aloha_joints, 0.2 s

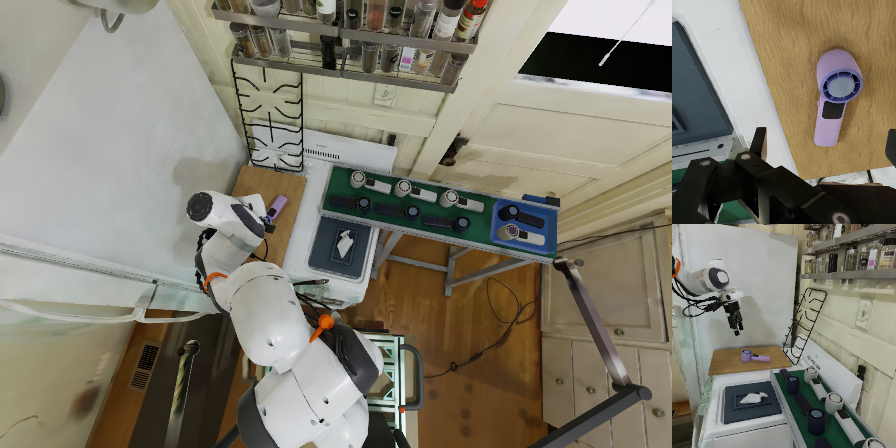R joints 30 -6 8 -136 -18 135 74, 433 278 220, 23 -11 -97, 42 91 0, 87. Camera 132 -7 1152, 31 3 -95, 6 -100 -1
[0.517, -0.112, 0.135, -2.381, -0.316, 2.362, 1.290, 1.00]

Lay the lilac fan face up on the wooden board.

[0.519, -0.157, 0.135, -2.411, -0.285, 2.349, 1.258, 1.00]
